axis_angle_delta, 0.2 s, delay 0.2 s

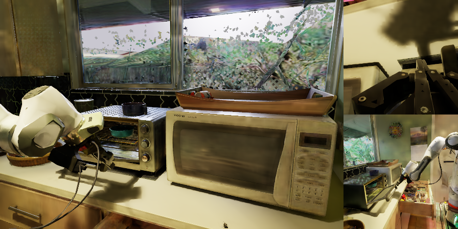R 564 -82 124, 60 -8 -80, 14 99 0, 1. Camera 52 -625 438, 85 49 -19, 50 -87 -1

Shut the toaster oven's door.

position: 4.3 0.7 5.6; rotation: 0.07 0.49 0.87 4.8; gripper: 0.0
